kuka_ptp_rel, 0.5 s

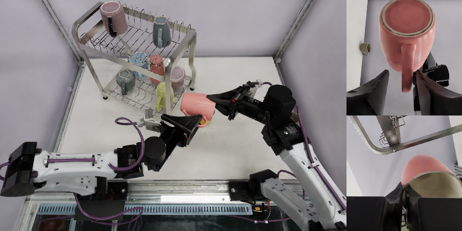R joints 17 47 44 -7 -37 100, 227 -104 342, 59 80 -13, -29 7 -95, 4. L joints -80 69 42 23 -47 -92, 165 -58 304, 84 -54 -4, 2 -4 100, 44. Camera -126 2 848, 50 2 -87, 0 -100 -2

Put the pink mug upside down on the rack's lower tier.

R: PTP_REL {A1 0.00, A2 -0.08, A3 0.00, A4 0.00, A5 0.00, A6 0.00}
R: GRIP(0.0)
L: PTP_REL {A1 0.05, A2 -0.11, A3 0.06, A4 -0.09, A5 0.04, A6 0.00}
L: GRIP(44.6)
